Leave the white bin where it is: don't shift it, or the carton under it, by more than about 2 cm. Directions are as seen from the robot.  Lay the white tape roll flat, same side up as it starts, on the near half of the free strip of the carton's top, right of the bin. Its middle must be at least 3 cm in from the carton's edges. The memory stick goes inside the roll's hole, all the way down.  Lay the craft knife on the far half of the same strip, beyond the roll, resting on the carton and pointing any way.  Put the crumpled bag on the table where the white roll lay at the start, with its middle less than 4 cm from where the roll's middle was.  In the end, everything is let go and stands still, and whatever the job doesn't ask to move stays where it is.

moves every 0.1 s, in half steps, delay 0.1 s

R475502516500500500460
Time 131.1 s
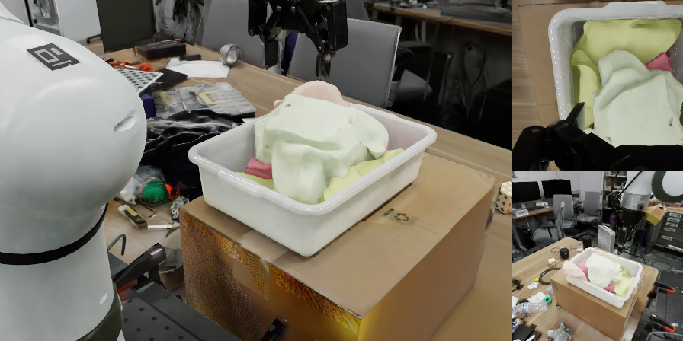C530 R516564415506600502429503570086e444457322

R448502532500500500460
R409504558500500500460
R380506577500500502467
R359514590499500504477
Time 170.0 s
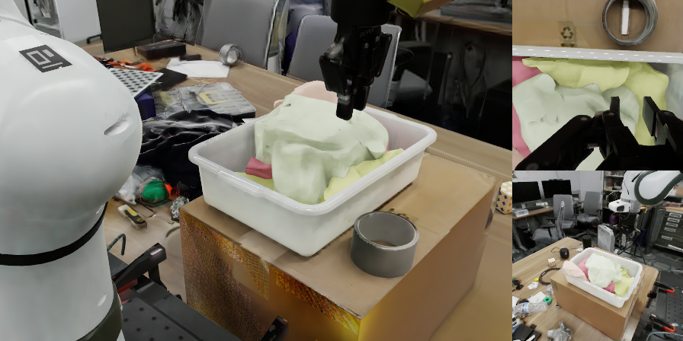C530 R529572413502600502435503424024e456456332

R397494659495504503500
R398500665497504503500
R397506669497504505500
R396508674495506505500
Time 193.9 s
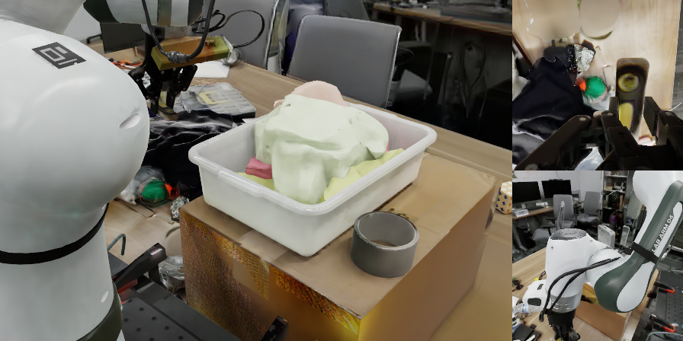C530 R457599485486597518417499444026e479473376

R617358422503514495490
R627372417503514495490
R635382416505514495490
R642394412505512495490
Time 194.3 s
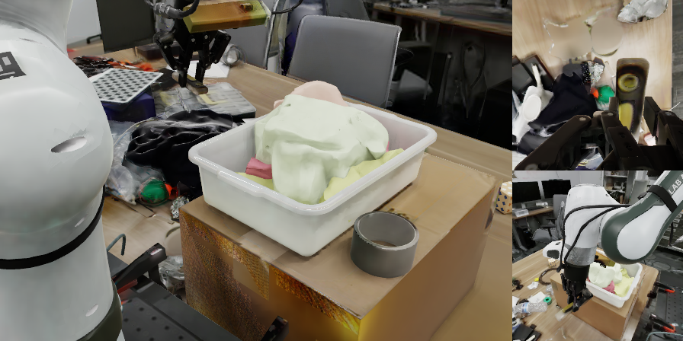C530 R476583472486597518414497449026e471462359

R644402413506512492490
R647414415506512492490
R647424417506512492490
R650436418507512494490
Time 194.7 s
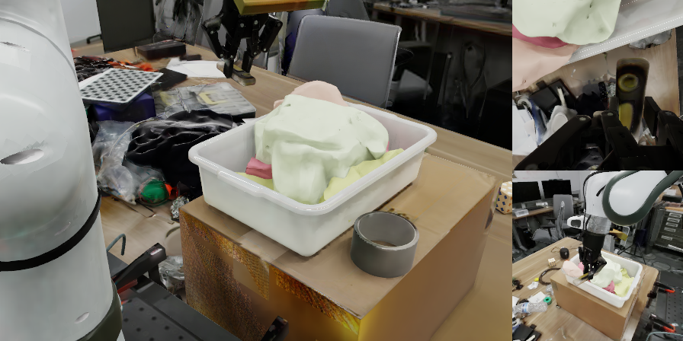C530 R499575455489598519411498455026e459457349

R650446420507510496490
R650456422508510498490
R651462424508510500490
R651468426508508500490
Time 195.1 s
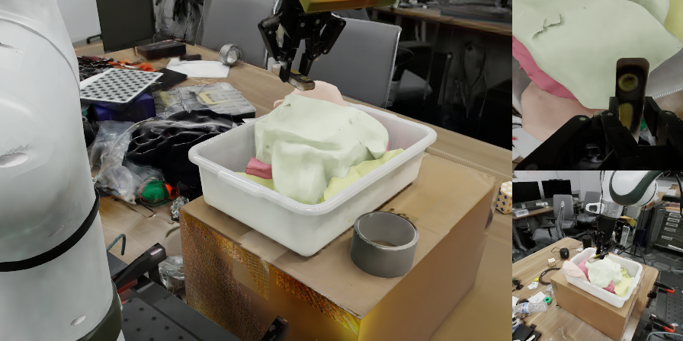C530 R522572438491598520408499461026e457457345

R654470428508508500490
R657474431508506500490
R661476434508504500490
R672488446
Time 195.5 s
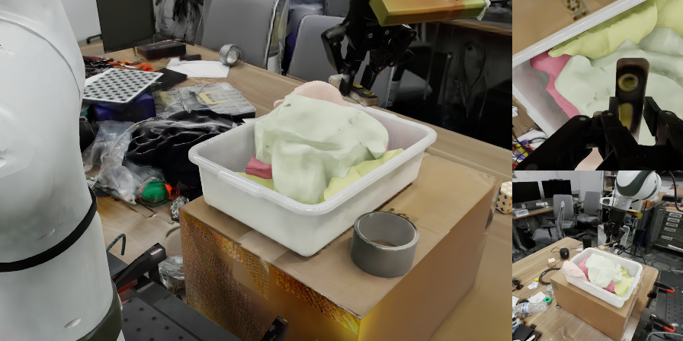C530 R542571422492597522406500466026e462457343

R682500454
R682524479
R677542500
R659558529
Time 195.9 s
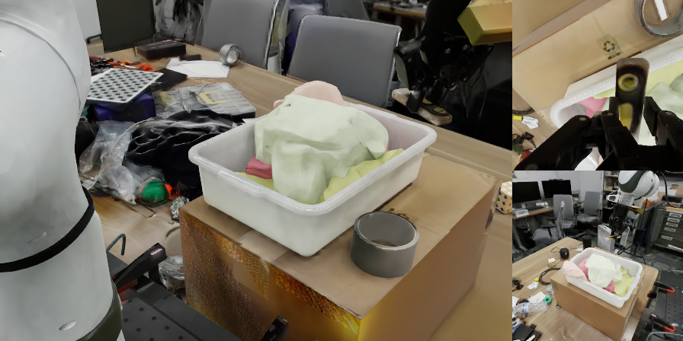C530 R564575411492597523406500466026e475459343

R644564547
R626562559
R613556562
R590534553503502493490
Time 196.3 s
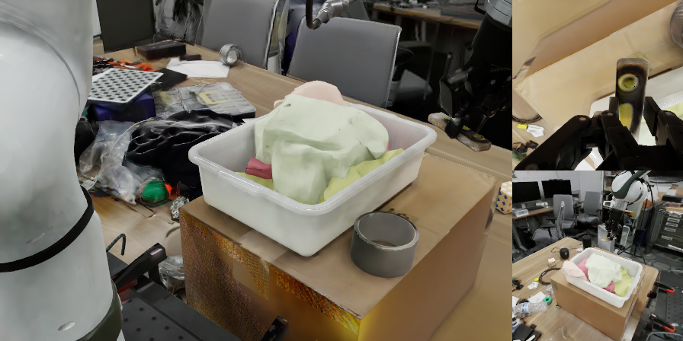C530 R576585414489597523407498464026e492465345

R571516543502504491490
R557500534500504492490
R550492530500504492490
R547488526500504492490
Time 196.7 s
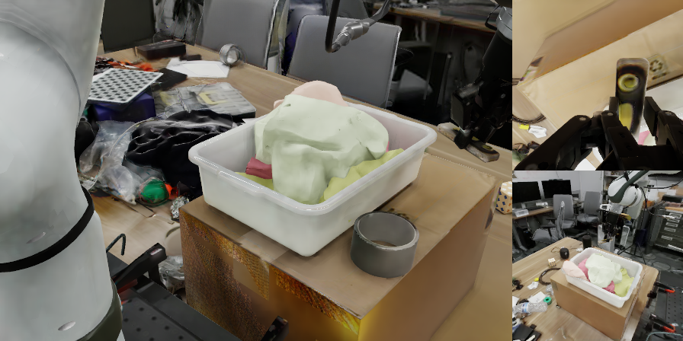C530 R580588416488596524407498463026e498469346

R545490525500506492490
R538494522501504494490
R528498516
R518502508
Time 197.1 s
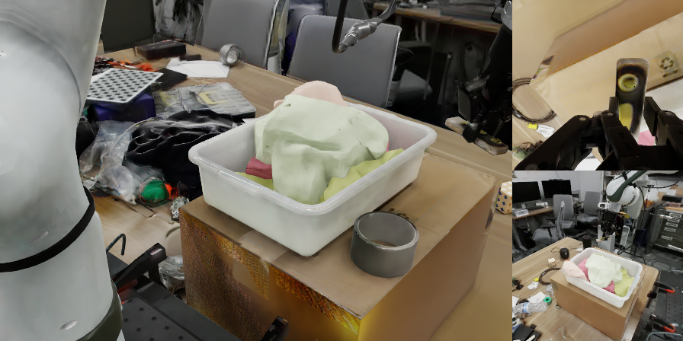C530 R584587419491597524406500465026e499470347

R509502502
hold
hold
R496496499
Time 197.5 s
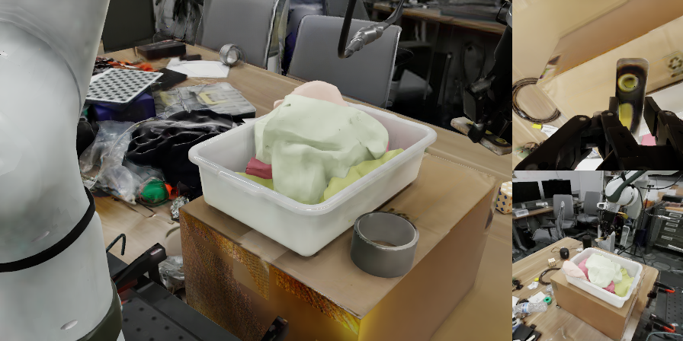C530 R586587419492597524406501465026e501471347

R496496499
R496496499
R496496499
R496496499
R498496498
R498496498
R497496497
R497496497
R495498497
R495500497
R495502497
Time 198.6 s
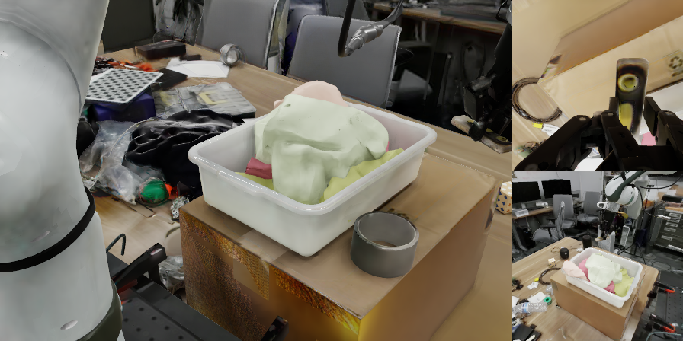C530 R586587419492597524406501465026e500471347

R495502497
R495502497
R495502497
hold
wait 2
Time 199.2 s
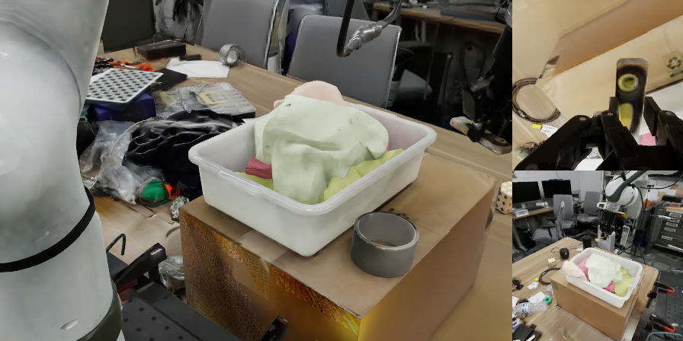C530 R585587419492597524406501465026e500470347

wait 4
R497528507
R493558514
R491588525
R492612535
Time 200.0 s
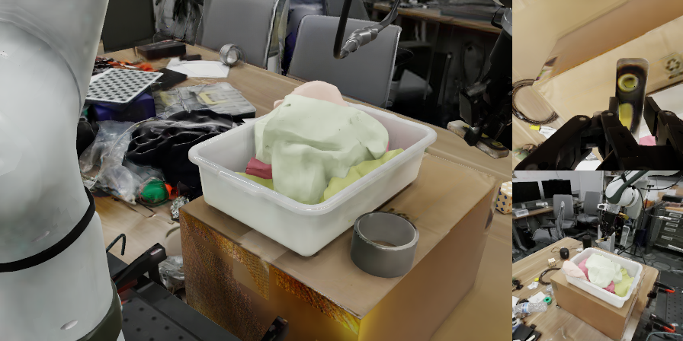C530 R583591419492597524406501465026e502472348

R495618540
R497616542
R499602539
R502590536
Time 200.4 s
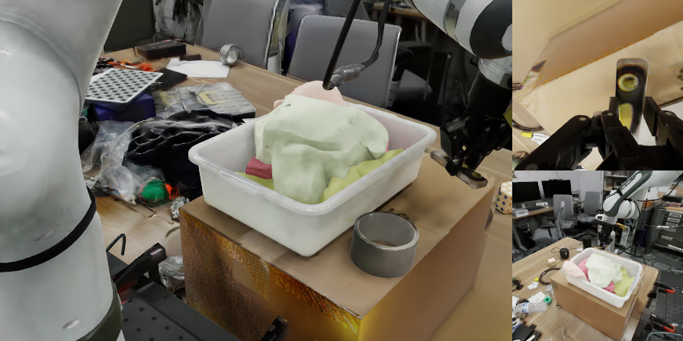C530 R580607423491597524407501464026e507477350

R505576532
R508566527
R513556522
R516548517
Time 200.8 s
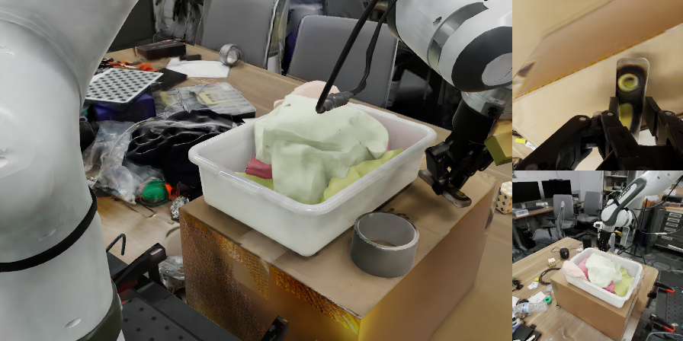C530 R578616426491597525407501464026e511481352

R520536514
R520526514
R519518512
R519516512
